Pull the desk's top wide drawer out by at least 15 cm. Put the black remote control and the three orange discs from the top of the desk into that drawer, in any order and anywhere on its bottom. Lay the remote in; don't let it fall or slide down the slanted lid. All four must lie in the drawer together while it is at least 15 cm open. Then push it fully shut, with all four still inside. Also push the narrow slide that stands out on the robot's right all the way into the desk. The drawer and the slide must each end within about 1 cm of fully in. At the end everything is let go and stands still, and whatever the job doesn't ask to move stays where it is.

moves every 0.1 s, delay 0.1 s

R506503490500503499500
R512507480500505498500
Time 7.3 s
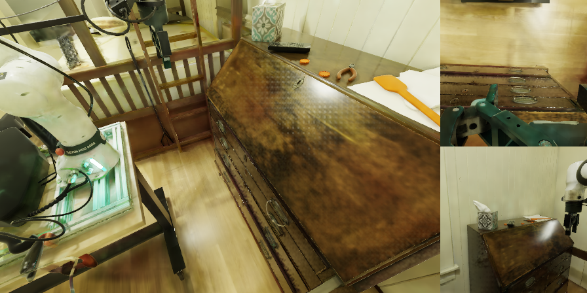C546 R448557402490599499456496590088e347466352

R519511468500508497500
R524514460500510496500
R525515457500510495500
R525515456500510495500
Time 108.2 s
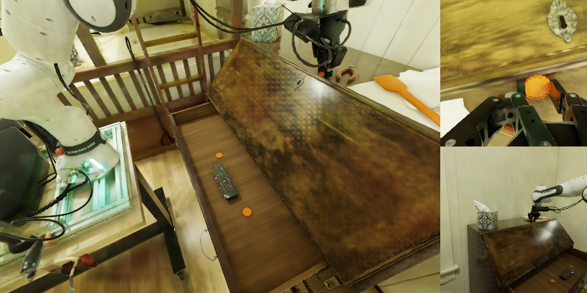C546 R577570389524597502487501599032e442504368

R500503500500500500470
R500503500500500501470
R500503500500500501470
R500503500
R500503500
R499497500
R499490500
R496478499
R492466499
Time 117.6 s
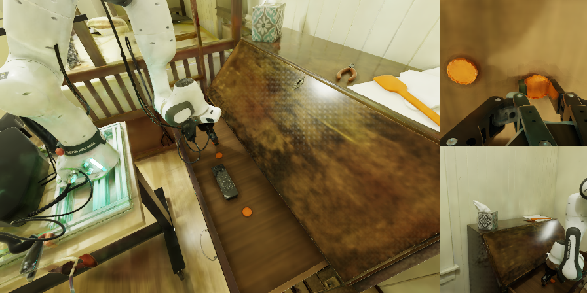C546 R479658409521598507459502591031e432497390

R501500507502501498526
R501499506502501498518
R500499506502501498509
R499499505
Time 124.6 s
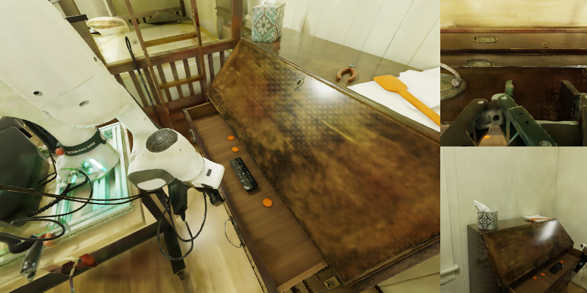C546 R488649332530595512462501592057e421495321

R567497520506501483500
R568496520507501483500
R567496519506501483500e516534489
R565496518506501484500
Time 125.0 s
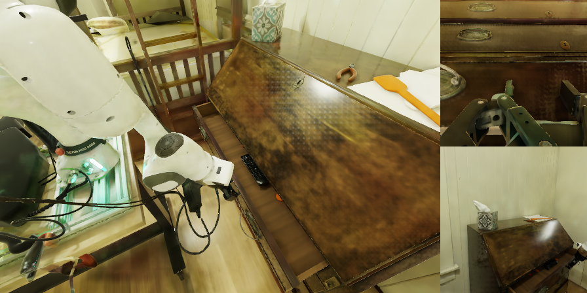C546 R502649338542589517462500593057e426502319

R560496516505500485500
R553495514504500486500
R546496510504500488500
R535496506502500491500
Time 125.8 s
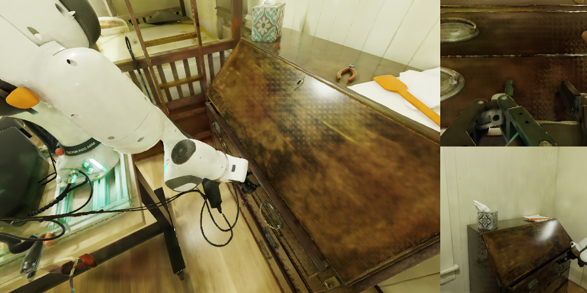C546 R517649344554581523462499593057e430512316

R524496501500500496500
R524496501499500496500
R522496500499500497500
R523496500499500497500
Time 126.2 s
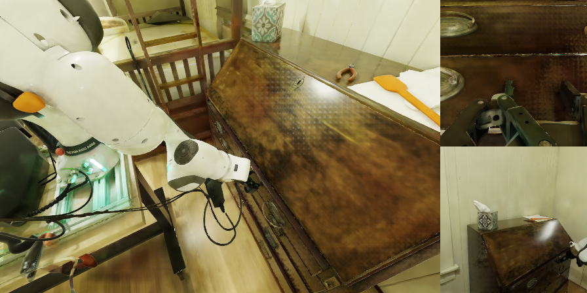C546 R520649345555580523462499592057e431513316

R524496501
R522496500
R521496500
R518496499
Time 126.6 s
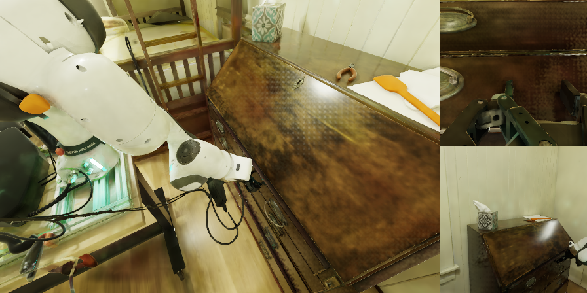C546 R521649346556580524462499592057e431514316

R517496498
R516496498
R516496498
R514496498
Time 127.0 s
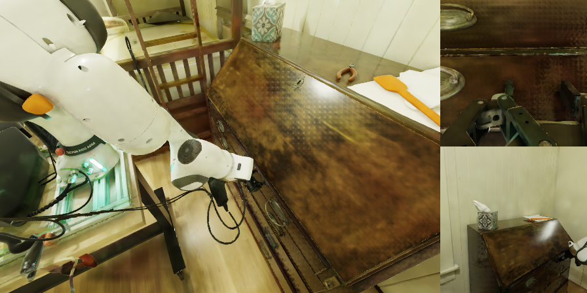C546 R522649346556579523462500593057e432515316

R511497498
R506499498
R504499499
R504498499
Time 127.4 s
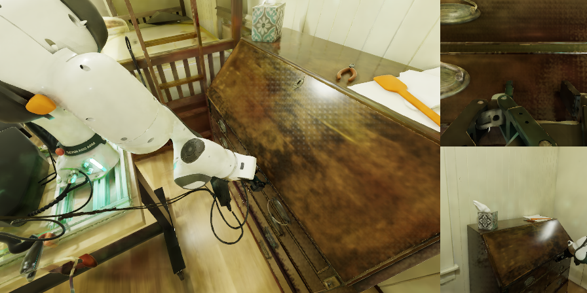C546 R525649346557579523462501592057e432515316

R504498500
R504498500
R504498500
R504498500
R504498500
R504498500
R504498500
R504498500
R494496496
R485494493
R470484487499501502506
R455475482498500505506
R442463480496500510515
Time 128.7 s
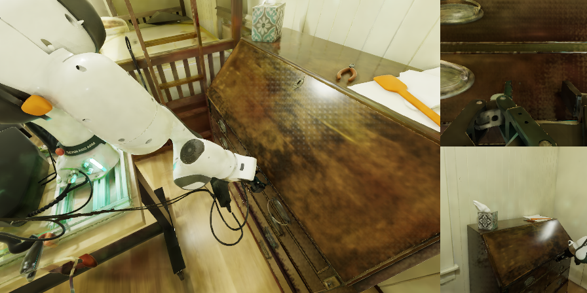C546 R524648344557579522463501593061e430513316

R432452480494499514511
R440461486495498513521
R438460488495499515515
R436461489495500516506
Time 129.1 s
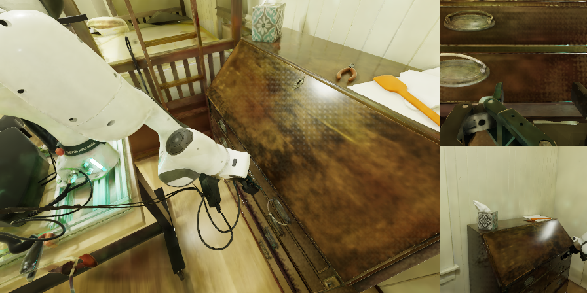C546 R515636337551584519462502593084e420500314

R439466491495500516504
R442471490495501514505
R451483492496501511505
R460493497497501508500
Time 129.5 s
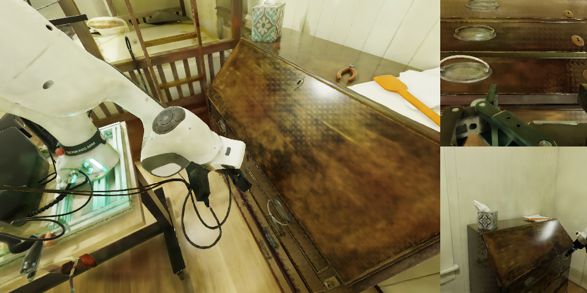C546 R506626334542589517461501592088e409490314

R468500500498501506500
R473503502498501505500
R475503502498501505500
R476502501498501505500
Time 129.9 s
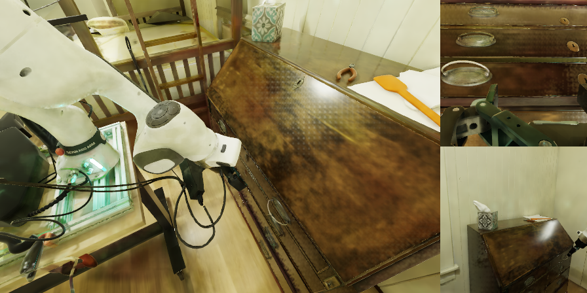C546 R504626335540590517461501592088e406487315

R479501498498501504500
R485500496498501502500
R491499496
R497500497
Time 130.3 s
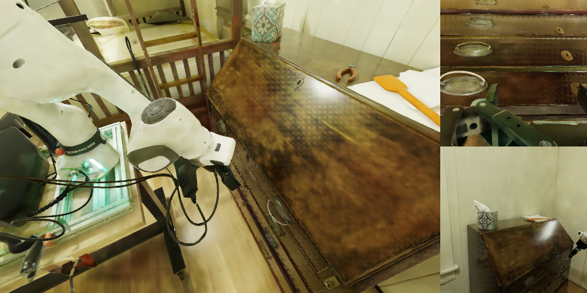C546 R499626335538591515462501592088e405485317

hold
R503500501
R504501502
R504501502
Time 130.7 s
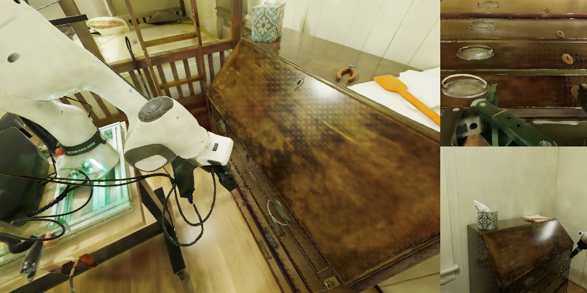C546 R497626334537592514462501593088e404484318

R504501502
R504501502
R504501501
R504501501
R504501500
R504501500
R503501501
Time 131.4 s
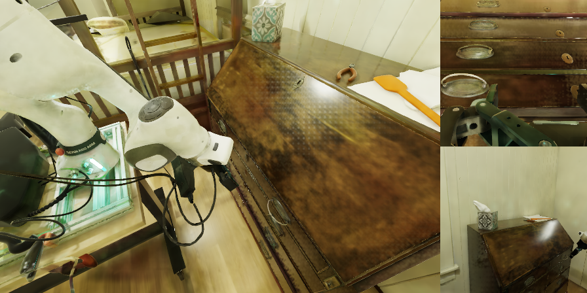C546 R498626334537592514462502592088e404484318

R502501501
R501501501
hold
hold
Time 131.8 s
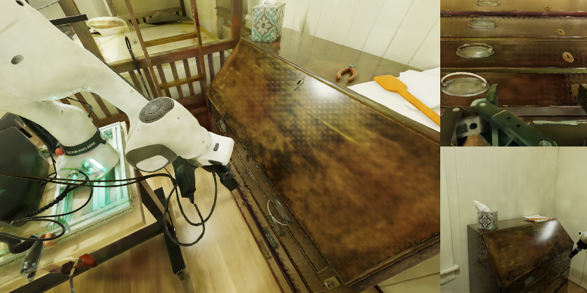C546 R498626334538591514462501593088e405484317

hold
hold
hold
hold
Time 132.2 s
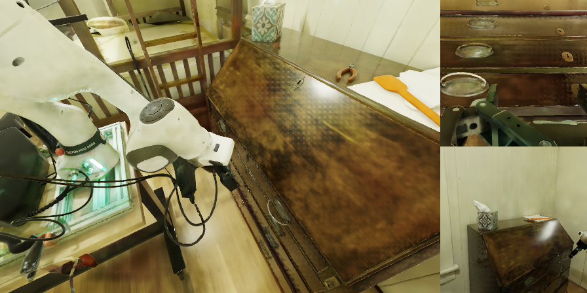C546 R498626334538591515462501593088e405484317

hold
hold
hold
hold
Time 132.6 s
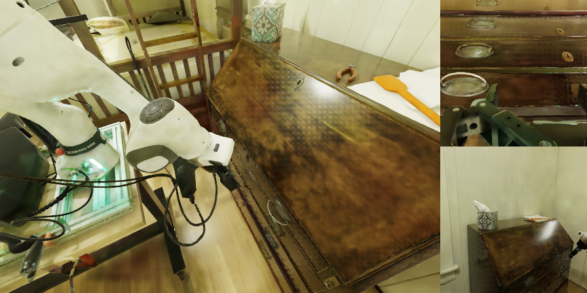C546 R498626334538591515462501593088e405484317

hold
hold
hold
hold
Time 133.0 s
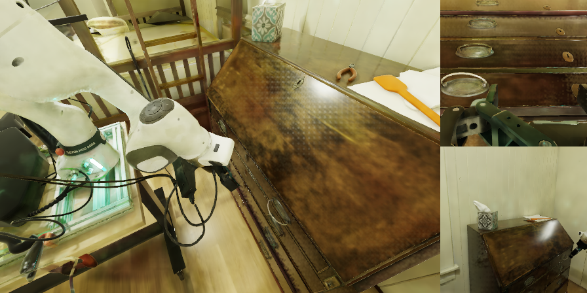C546 R498626334538591514462501593088e405484317

hold
